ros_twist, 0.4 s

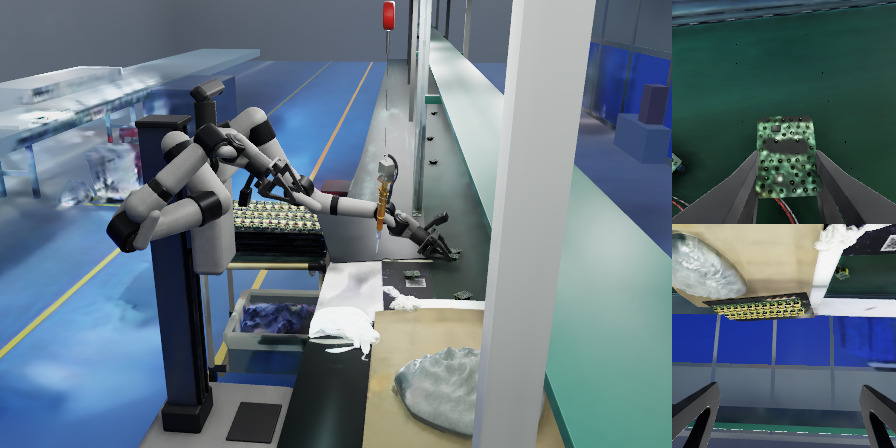R 280 -252 353, 78 -1 -62, 1 100 -1, 89. L 699 141 39, 83 -14 -53, -17 -99 0, 33. Camera 540 -1687 804, -10 93 -34, 99 11 0

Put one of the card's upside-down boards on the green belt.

right_twist: {linear: {x: 0.000, y: 0.000, z: 0.000}, angular: {x: 0.00, y: 0.00, z: 0.00}}
right_gripper: {position: 0.089}
left_twist: {linear: {x: 0.003, y: 0.002, z: -0.012}, angular: {x: 0.00, y: -0.01, z: 0.00}}
left_gripper: {position: 0.028}
